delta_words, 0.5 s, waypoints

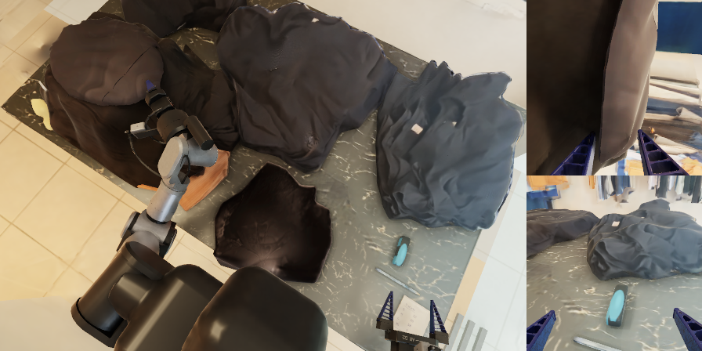R 385 864 -54, 21 9 97, 98 0 -21, 102. L -328 787 529, -57 21 80, -19 -97 13, 39. Camera 981, 0 95 31, 100 0 0

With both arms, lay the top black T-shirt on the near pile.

R right 0 open 1 L left 1 up 1 away 1 tipaway 0 close 39
